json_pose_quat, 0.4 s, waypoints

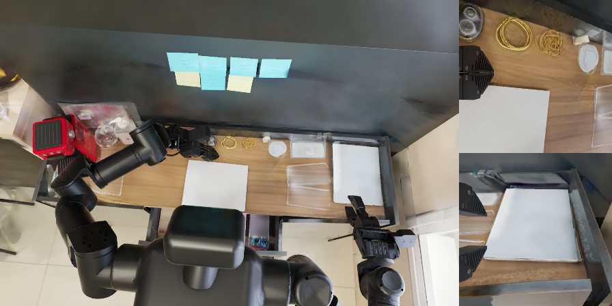R 267 -481 108, 71 2 -71, -71 -2 -71, 40. L 432 24 31, 6 -58 -82, -99 -10 0, 0. Camera 19 -48 1214, 34 1 -94, 8 -100 2
{"right": {"position": [0.267, -0.481, 0.108], "rotation": [0.274, -0.663, 0.644, -0.267], "gripper": 0.040}, "left": {"position": [0.432, 0.024, 0.031], "rotation": [0.202, 0.707, -0.639, 0.226], "gripper": 0.000}}

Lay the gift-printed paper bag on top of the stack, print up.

{"right": {"rotation": [0.274, -0.663, 0.643, -0.266], "gripper": 0.042}, "left": {"position": [0.420, 0.024, 0.018], "rotation": [0.202, 0.708, -0.638, 0.225]}}
